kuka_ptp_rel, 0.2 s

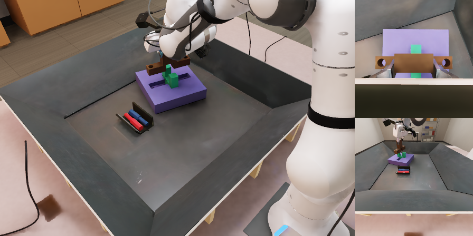R joints -12 23 -1 -116 -9 164 61, 673 -149 200, 40 -14 -91, -32 -95 0, 60. Camera -19 480 803, 50 -49 -72, -70 -72 0

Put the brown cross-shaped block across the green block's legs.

PTP_REL {A1 -0.49, A2 0.31, A3 0.06, A4 0.03, A5 0.21, A6 0.35, A7 -0.45}
GRIP(19.3)
